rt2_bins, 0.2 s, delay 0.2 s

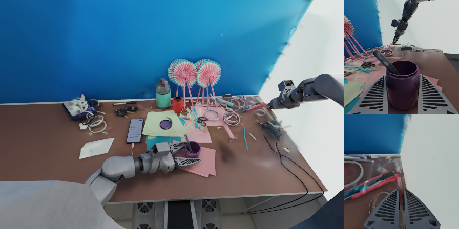R 476 -558 42, 55 -20 -81, -11 -98 16, 11. L 187 -68 48, 36 -89 -29, -93 -37 0, 83. Base. Head 0 47. Camera -114 26 627, 68 0 -74, 0 -100 0

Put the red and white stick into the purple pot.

0 119 159 150 131 110 136 255 128 128 128 128 128 128 165 128 128 128 128 128
